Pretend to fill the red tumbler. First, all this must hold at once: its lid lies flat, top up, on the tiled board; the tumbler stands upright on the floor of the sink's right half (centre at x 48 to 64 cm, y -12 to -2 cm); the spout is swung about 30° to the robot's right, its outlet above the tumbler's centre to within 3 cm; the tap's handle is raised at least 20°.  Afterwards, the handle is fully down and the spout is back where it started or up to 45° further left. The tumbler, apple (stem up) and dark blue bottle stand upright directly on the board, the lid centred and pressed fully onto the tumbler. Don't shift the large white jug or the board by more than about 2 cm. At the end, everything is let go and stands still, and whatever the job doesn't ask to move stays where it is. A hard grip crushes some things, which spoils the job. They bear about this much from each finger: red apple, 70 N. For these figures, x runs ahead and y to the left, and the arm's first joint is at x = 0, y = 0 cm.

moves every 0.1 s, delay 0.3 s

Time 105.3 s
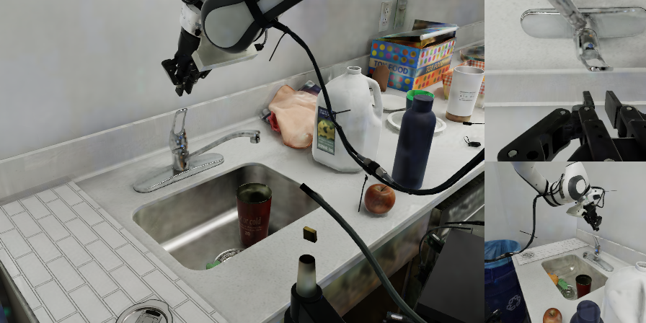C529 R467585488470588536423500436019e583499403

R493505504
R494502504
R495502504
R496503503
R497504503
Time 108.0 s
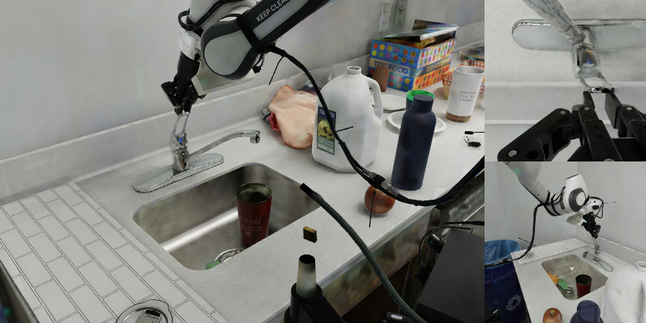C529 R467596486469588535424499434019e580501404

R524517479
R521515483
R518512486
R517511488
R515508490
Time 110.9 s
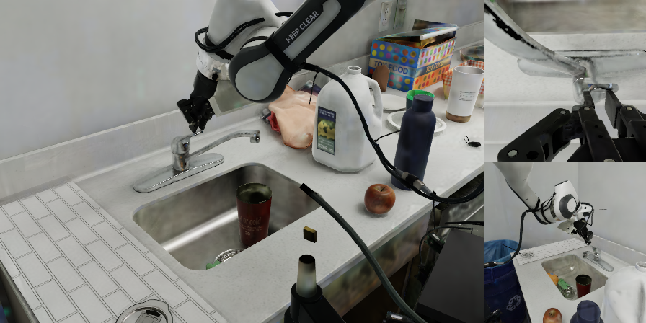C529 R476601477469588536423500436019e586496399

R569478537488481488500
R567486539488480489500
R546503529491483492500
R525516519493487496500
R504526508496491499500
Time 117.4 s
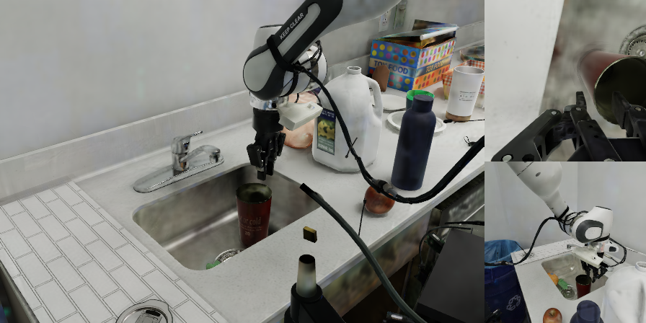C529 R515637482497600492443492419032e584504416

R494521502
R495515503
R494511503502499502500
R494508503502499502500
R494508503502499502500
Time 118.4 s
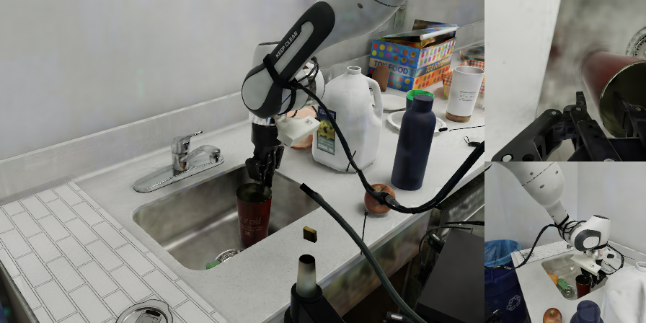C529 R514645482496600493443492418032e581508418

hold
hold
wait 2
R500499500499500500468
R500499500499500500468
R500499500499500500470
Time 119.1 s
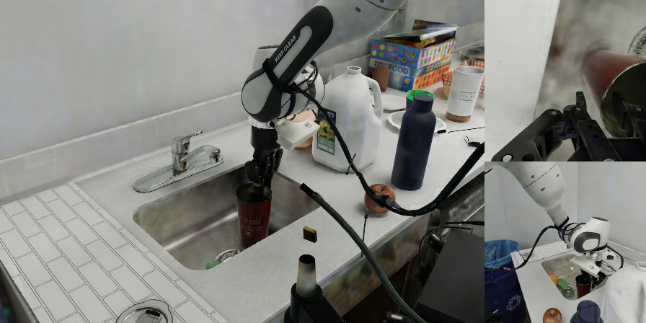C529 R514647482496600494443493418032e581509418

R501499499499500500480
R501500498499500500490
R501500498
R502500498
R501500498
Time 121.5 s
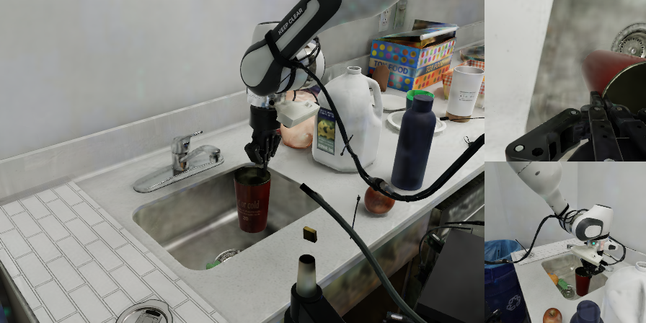C529 R513631481495599490444489418004e586502415

R509412481503503498497
R514436457503503499497
R518457439503503499497
R521478423503504499497
R524491414503504499497
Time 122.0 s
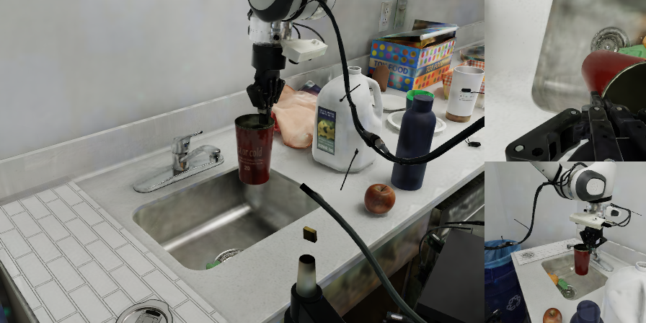C529 R514597477495599490446489417004e599492405

R515495411504503500497
R504495414505503501497
R481494423505504502497
R463494433505504503497
R443495448505504503497
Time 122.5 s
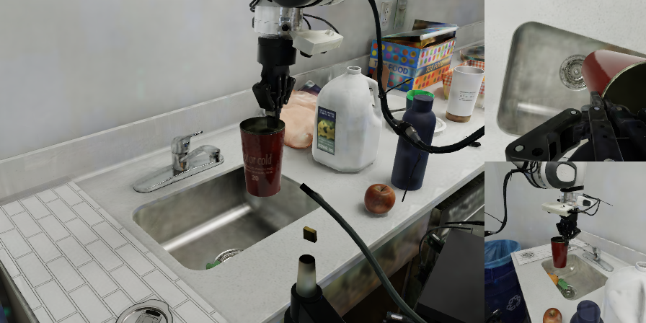C529 R517590448497599488446488417004e610485392

R429496460504504503497
R416497471503504503497
R406498478502504503497
R400500481502504502497
R398501481502504501497
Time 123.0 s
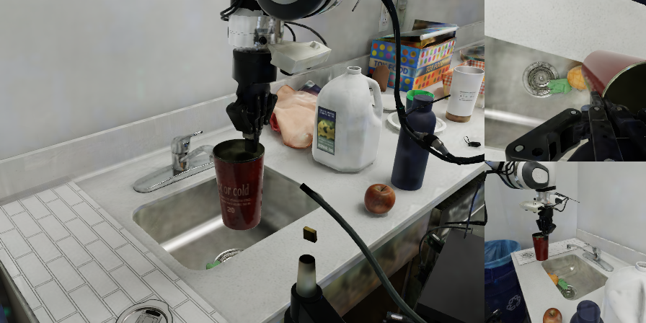C529 R503588421497599489446489416004e611484386

R399501480502504500497
R400500478502504500497
R410508482502504500497
R418517485503504500497
R439527493503504500497
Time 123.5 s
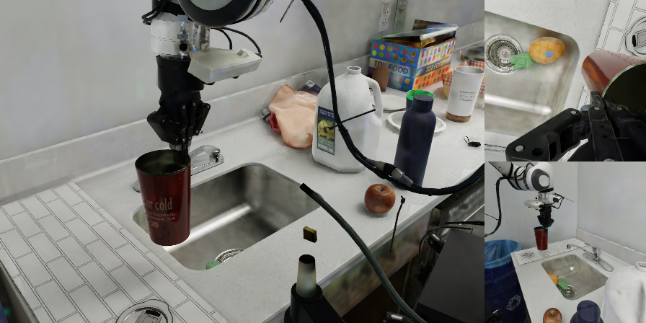C529 R473588410494599489446487417004e590492391

R456533499503504500497
R472528503503504500497
R480520506503504501497
R483512506504504503497
R484507506504504503497
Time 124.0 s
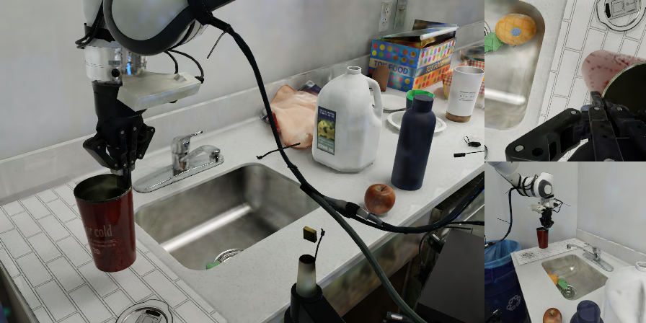C529 R453597404496599488446487417004e572505394

R485507505504503503497
R486509505504503503497
R486509505504503503497
R486510505504503503497
R487508505505503503497
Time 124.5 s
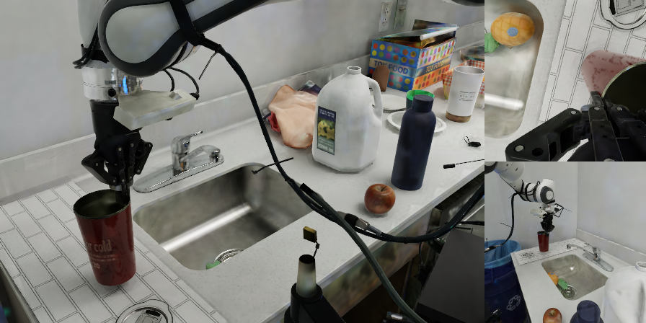C529 R451603404497599487445488417004e569509395

R487506505505503504497
R488505505505503504497
R489504504504503503497
R491504504504503503497
R491504503504503503497
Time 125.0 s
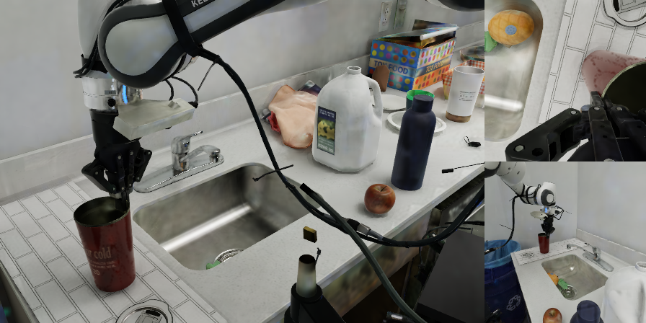C529 R451607405497599487445488417004e568510395

R491504503504503503497
R491504503504503503497
R491504503504503502497
R492504503504503502497
R493504503504503502497
R495504503503502501497
R498504503
R500504502
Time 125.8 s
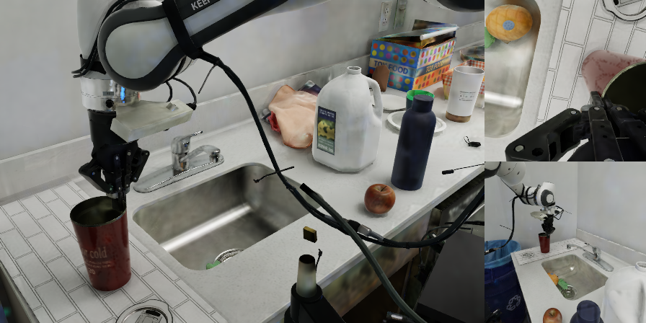C529 R449607405495599489444488418004e567510395

R501504503
R501503503
R501503502
R501503502
R501503502
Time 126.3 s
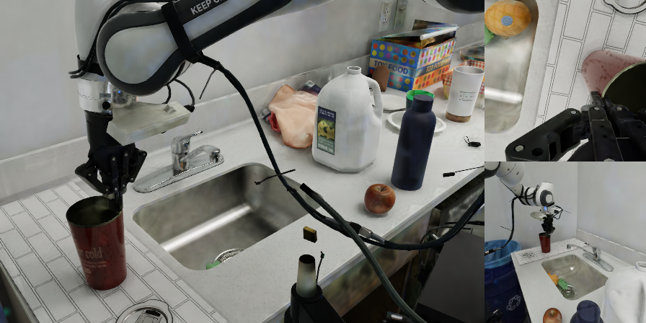C529 R448607405494599491443489418004e567511394

R501503502
R501503501
R501503501
R501503501
R501503501500500499524
R501503501500500499524
R501503501500500499523
R500498498499500500513
R497490496
R496486495
R498488496
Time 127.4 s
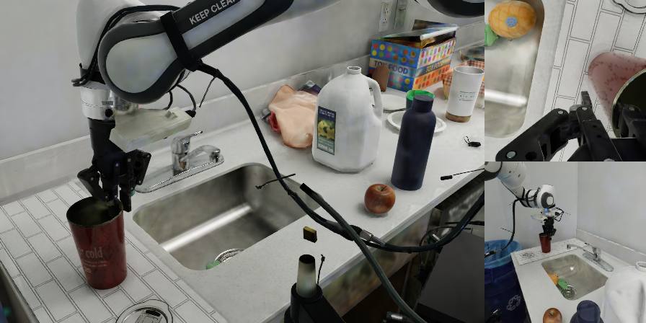C529 R449611407496600492443491418025e566512394

R501491496
R503495496
R504497497
R505499498
R505501498
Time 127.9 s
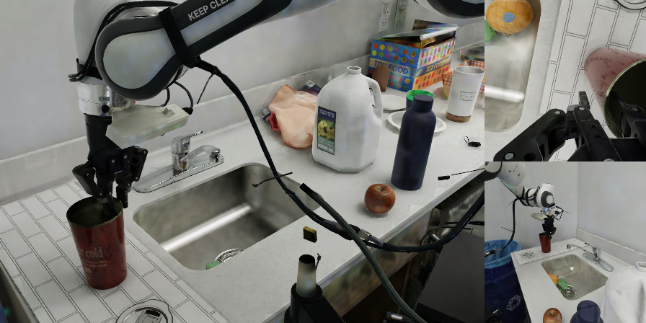C529 R447608406494599492443490418027e566512394

R504501499
R503501500
R503490501
R504479503
R510464495501497500500
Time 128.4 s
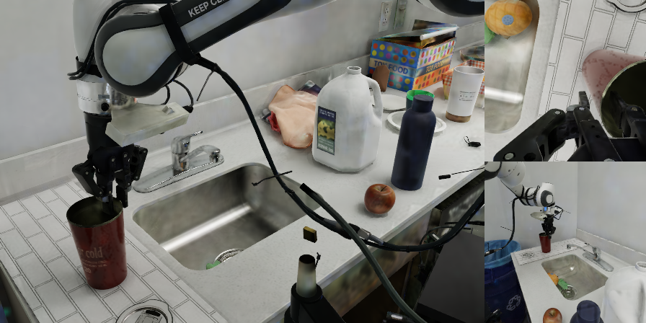C529 R447607405494599491443489418027e567511394

R516452488502494500500
R529466467504487499500
R542485451506481498500
R548516444508476498500
R550538444509474497500
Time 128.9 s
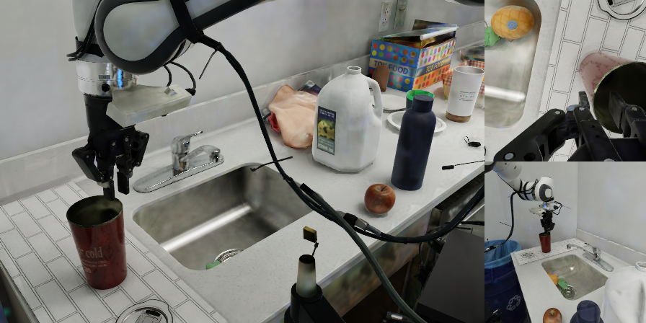C529 R450598403495599491444489418027e570507393

R538557461509478499500
R527568477507482501500
R514566493505487502500
R505561501504491502500
R497549505503494502500
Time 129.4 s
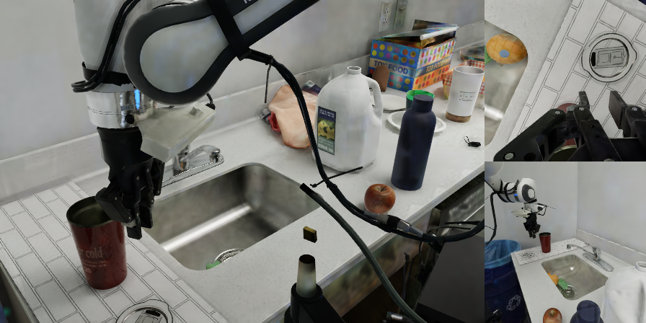C529 R465605382502600496465497406027e577500386

R492540505502495503500
R489526504502496503500
R489515505502496503500
R489507505502496503500
R489504505502496503500
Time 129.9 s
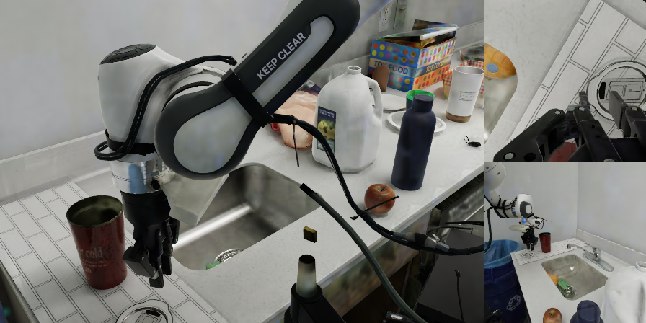C529 R470624379503600498471499404027e574502386

R489504505502496503500
R489504505502496503500
R491504504502497502500
R493504502502498501500
R495504500
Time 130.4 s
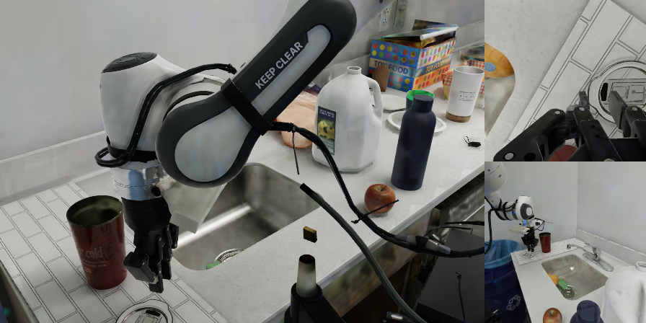C529 R469625380502600498472499404027e573503386

R495502499
R496500499
R497499500
hold
hold
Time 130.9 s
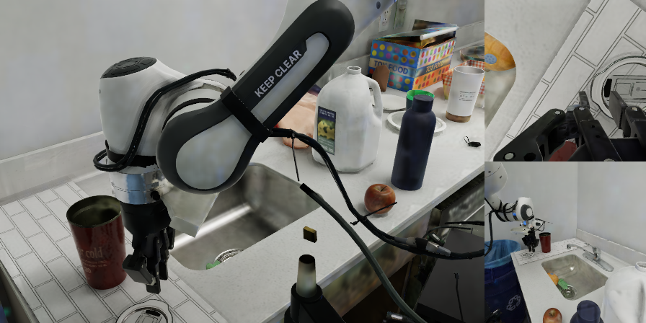C529 R468627381501600500475500403027e572504385

hold
hold
hold
hold
hold
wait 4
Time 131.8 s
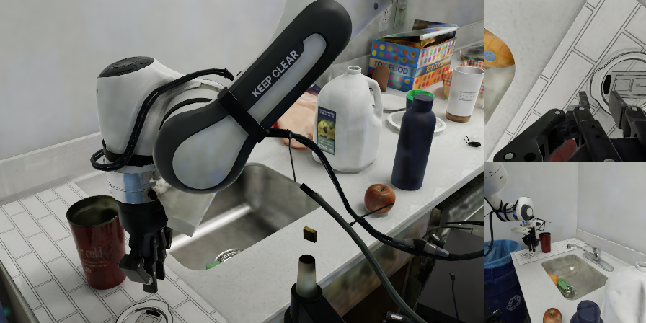C529 R467627381500600500475500403027e572504385

hold
R500506499500501500500
R499513499500503501500
R499518498500504501500
R498520498500504501500
R497517498500503502500
R496515499
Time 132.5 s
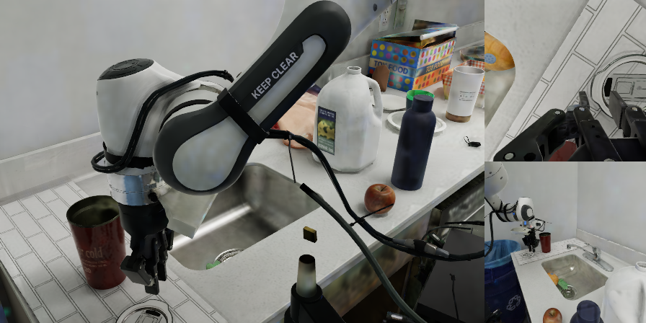C529 R468628381501600500474501404027e571505385

R495513500
R495511500
R495511500
R496512500
R496511500
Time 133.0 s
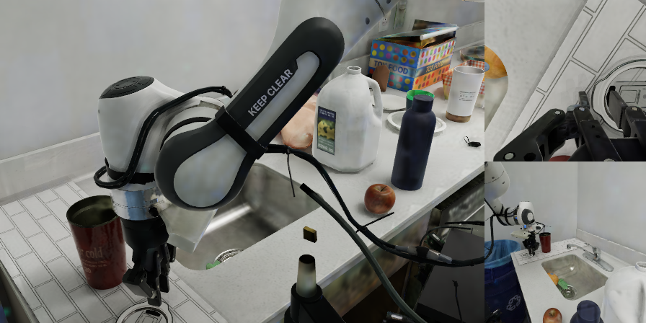C529 R468633380502600500472500404027e569507386

R496509500
R496506501
R496503501
R495502500
R495502500
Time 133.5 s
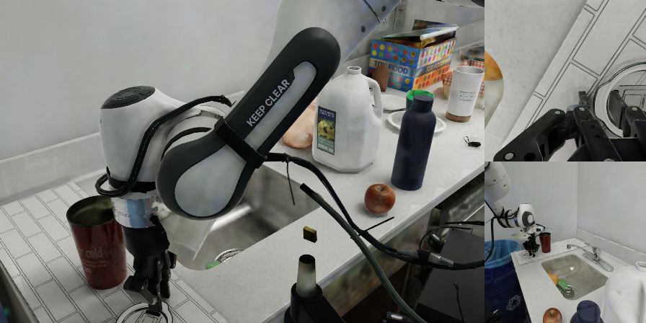C529 R468636380502600500472500404027e568508386

R495502500
R497502500
R499502500
hold
hold
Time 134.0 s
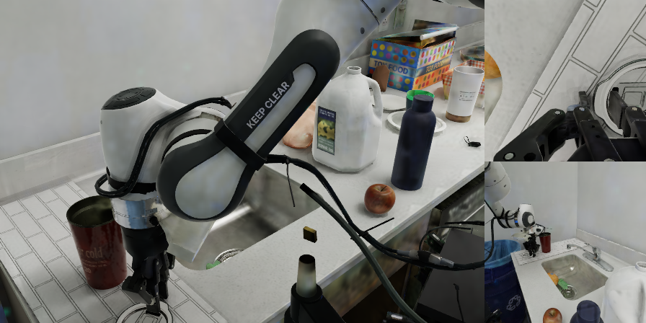C529 R467636380501600500471500404027e568508386

R502501500
R502501500
R502501500
R502501500
R502501500
R502501500
R502501500
R502501500500500499473
R502501500500500499473
R502501501500500499475
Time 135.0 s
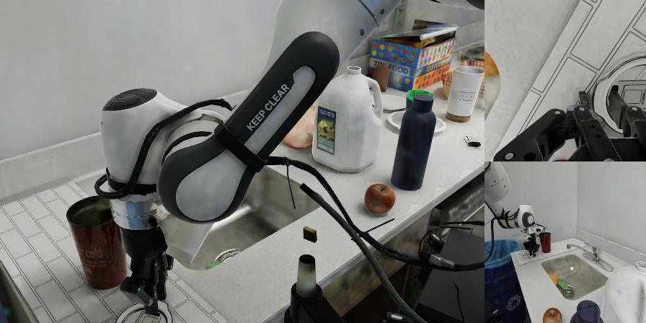C529 R466637380500600500471500404027e567509385

R503501501500500499484
R503501501500500499484
R503501501500500499484
R503501501
R503501501
